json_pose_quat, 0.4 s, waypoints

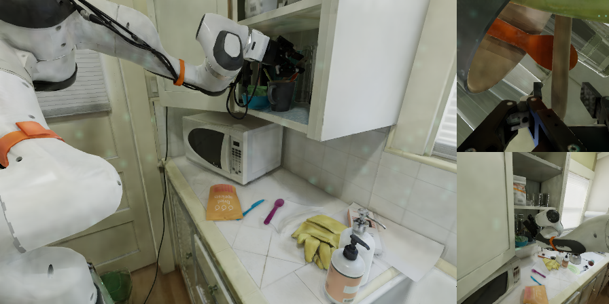R 754 23 517, 85 -44 -30, 48 40 78, 44. Camera 30 -369 530, 65 66 -38, 71 -71 -2
{"arm": {"position": [0.754, 0.023, 0.517], "rotation": [0.574, 0.528, 0.610, 0.139], "gripper": 0.044}}

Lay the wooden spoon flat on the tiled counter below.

{"arm": {"position": [0.754, 0.024, 0.516], "rotation": [0.574, 0.527, 0.611, 0.139], "gripper": 0.004}}
